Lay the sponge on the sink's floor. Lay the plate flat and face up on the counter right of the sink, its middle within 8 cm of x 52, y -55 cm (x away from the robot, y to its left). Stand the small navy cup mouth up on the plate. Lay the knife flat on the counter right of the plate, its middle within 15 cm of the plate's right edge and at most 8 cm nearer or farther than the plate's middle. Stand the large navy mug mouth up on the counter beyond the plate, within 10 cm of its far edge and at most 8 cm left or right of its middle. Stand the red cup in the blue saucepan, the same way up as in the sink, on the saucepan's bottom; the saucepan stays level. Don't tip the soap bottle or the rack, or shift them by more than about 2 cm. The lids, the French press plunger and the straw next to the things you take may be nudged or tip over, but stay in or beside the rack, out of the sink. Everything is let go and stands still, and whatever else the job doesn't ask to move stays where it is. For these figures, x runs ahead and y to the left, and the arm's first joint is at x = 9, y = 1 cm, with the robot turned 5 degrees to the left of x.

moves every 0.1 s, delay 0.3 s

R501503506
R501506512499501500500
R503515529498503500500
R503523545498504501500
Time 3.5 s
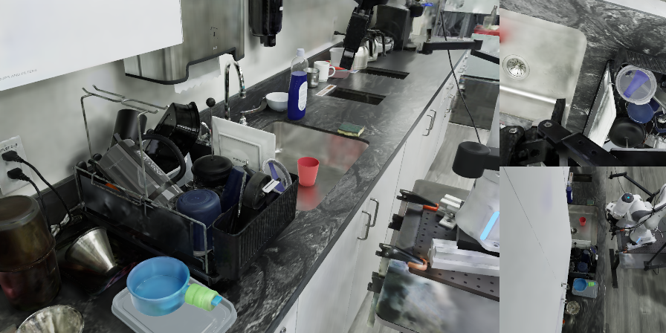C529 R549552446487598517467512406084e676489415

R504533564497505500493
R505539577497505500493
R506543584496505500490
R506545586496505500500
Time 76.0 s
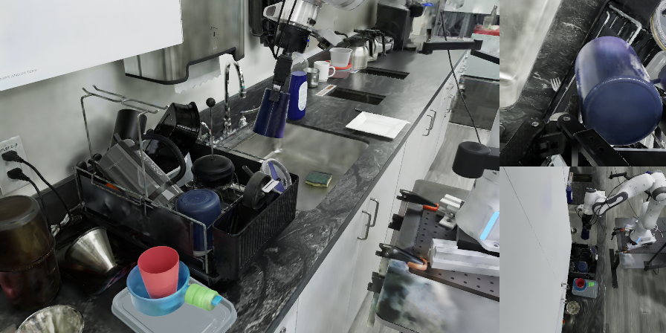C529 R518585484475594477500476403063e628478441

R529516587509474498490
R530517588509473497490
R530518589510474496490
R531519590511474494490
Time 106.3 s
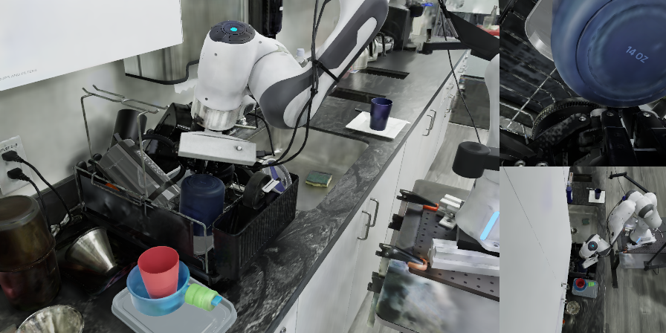C529 R474610437475593525403477488007e593492432

R528411494500499500493
R531424500502500499493
R533436508504501498493
R536454524508503496493
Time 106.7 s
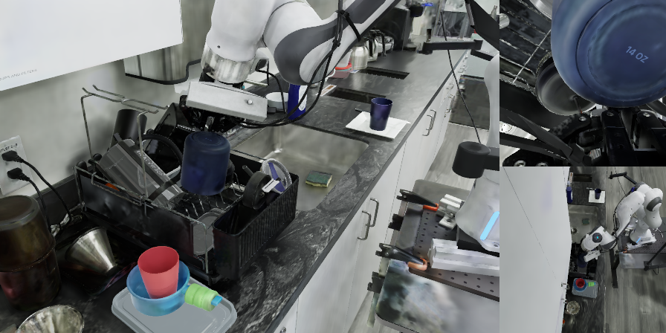C529 R478585439471591529404474489007e607484433

R538468538512505494493
R541483555517507493493
R544493567520509493493
R547499574522511493493
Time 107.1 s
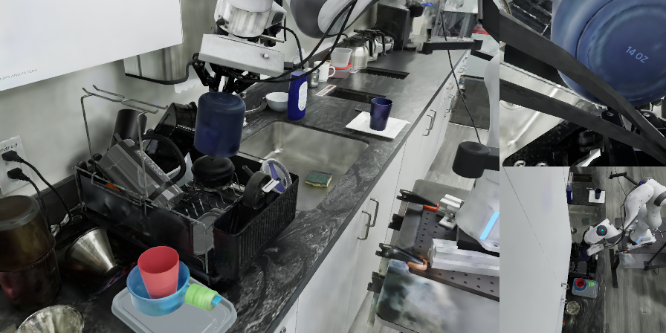C529 R487569445477590537403478491007e617480434

R548501576523511493493
R548500576523511493493
R548499575523511493493
R548499574522511493493
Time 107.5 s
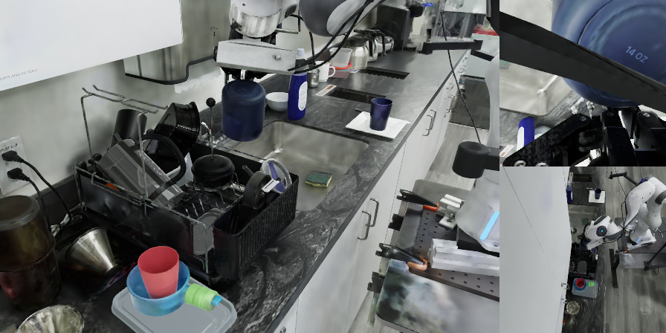C529 R500569467490580559401489498007e620479435

R547501573522510493493
R546504574521510493493
R544508574521510493493
R543511575521509493493
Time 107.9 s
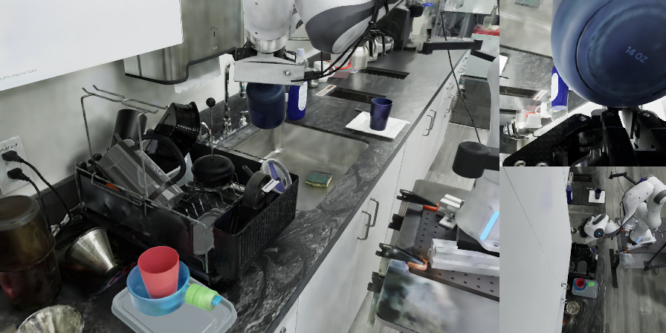C529 R514569491505563577400497509007e620480436

R542513575520509493493
R542516574519509493493
R541517574519509493493
R540519574518508493493
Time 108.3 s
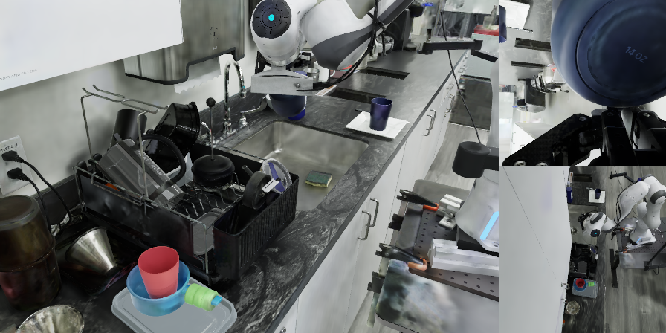C529 R528572515519543588402501520007e616481439

R539520574517508493493
R539522574516507493493
R538522575516507493493
R535524576516507493493
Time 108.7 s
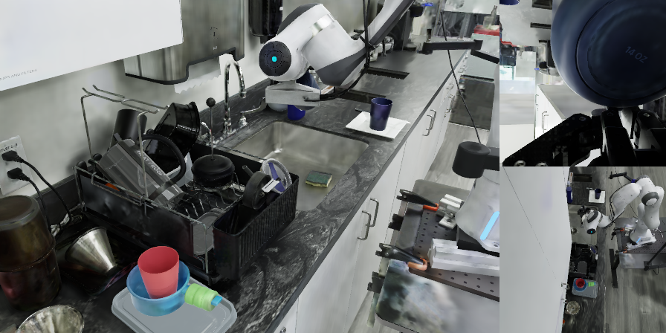C529 R541578539530524592405503530007e607485445

R534525577515507494493
R532527578515507494493
R531527578515507494493
R531527579515506494493
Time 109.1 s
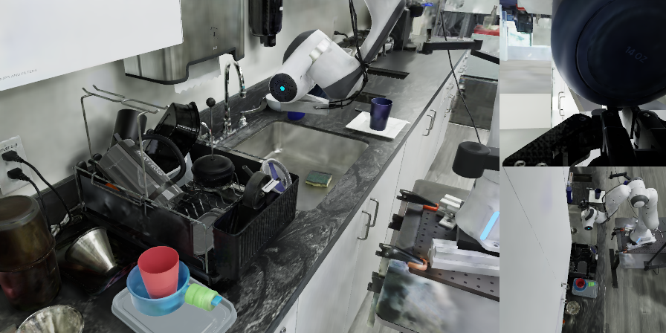C529 R555585561538508592408504538007e596492453

R530527579515506493493
R530530579515506493493
R530532579515506493493
R525540573514505494493
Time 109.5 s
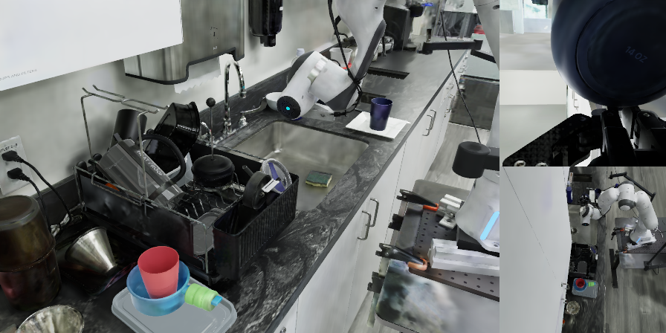C529 R566593581544496590410503544007e586504463

R521546567513504495493
R512548551510502495493
R505546539508501496493
R498533525506500497493
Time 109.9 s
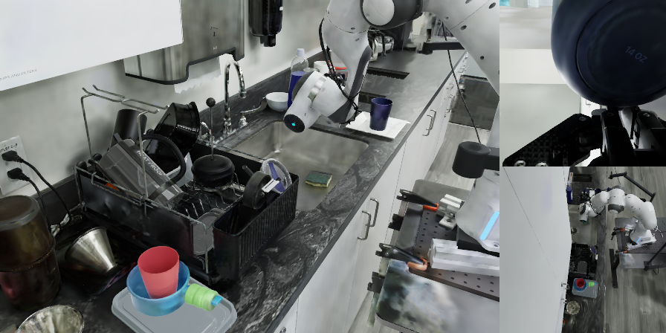C529 R580607604550482585414501551007e579526478

R494520516505500498493
R493506509503500499493
R494497506e502509505
R497492504
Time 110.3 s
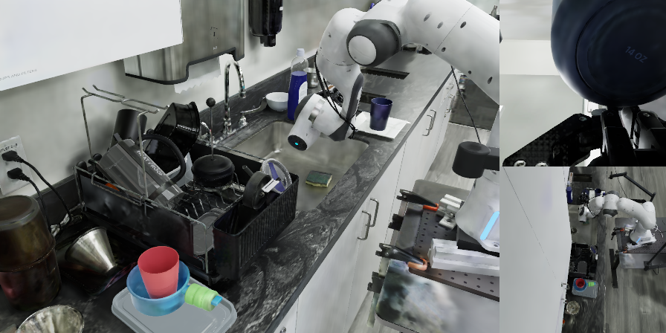C529 R583622613550477584414501551007e577543486

R499490504
R500491504
R500492503
R499493502
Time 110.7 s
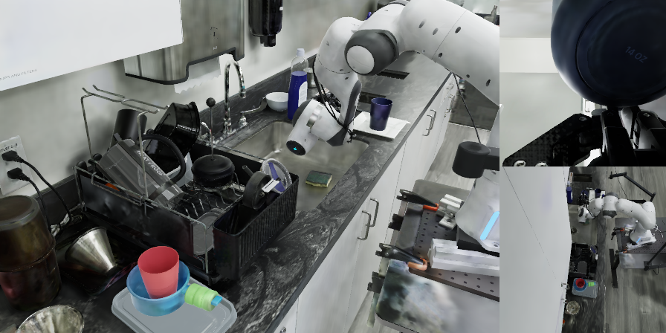C529 R581623613549476584414501551007e577547487

R499495501
R499497500
R499498500
hold
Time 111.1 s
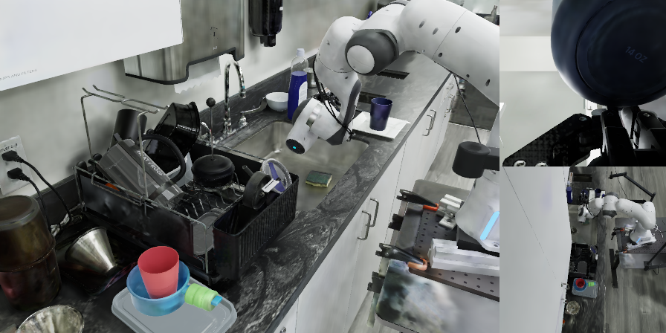C529 R582621614550475583414499552007e577547487

hold
R500502500501501500493
R501506500
R501512500502501502493
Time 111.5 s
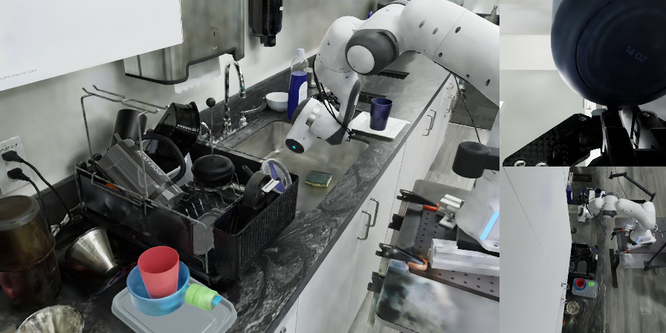C529 R581621614550475583414501552007e577547487

R500517501503501502493
R500519501504501503493
R500520501505501503493
R501517500504501503493
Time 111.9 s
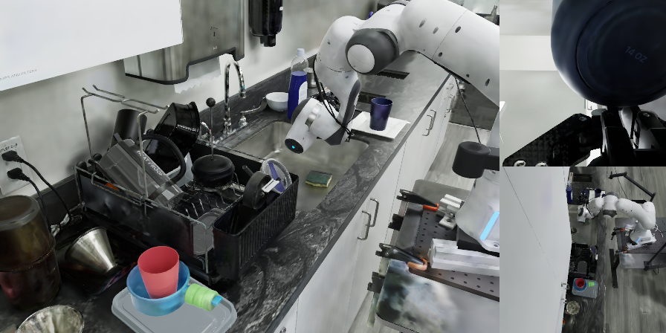C529 R581622614551475582415500553007e578548488

R502513499504501503493
R502509499504501503515
R502507499503501503515
R502507498503501503515
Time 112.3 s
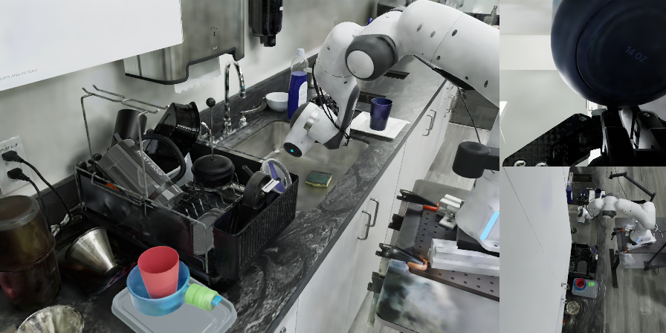C529 R581625615551474582415499553007e578551489

R503510498502500503505
R503511498
R502509498
R500505499
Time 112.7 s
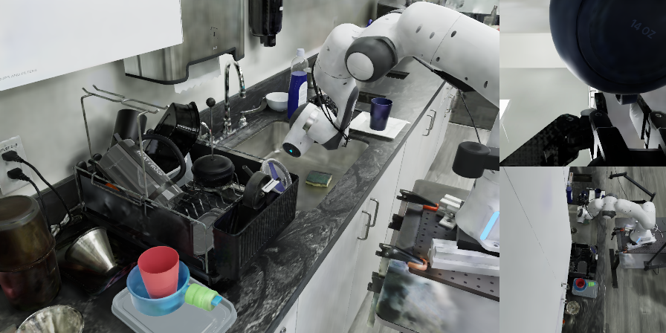C529 R581625615552473581416497553023e578553489

hold
R498498500
R497497500
R498498499
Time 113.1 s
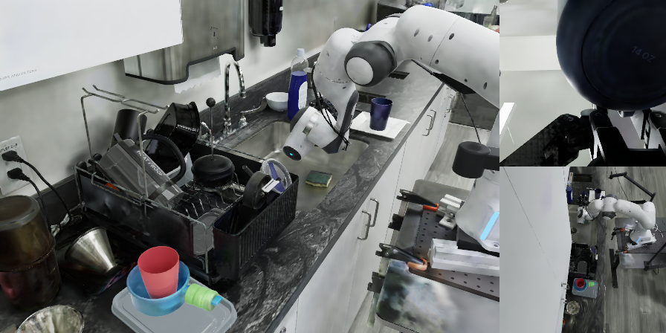C529 R582628614553473581416495553023e578555489

hold
hold
hold
hold
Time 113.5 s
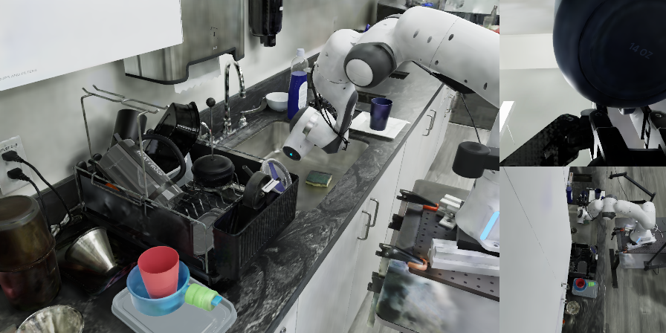C529 R581627615552472581415495553023e578555489

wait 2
R501500500497501501500
R501499500494501503500
R501498501488501508500
R502496501481501512500
R503495502473501517500
R506494502467502521500
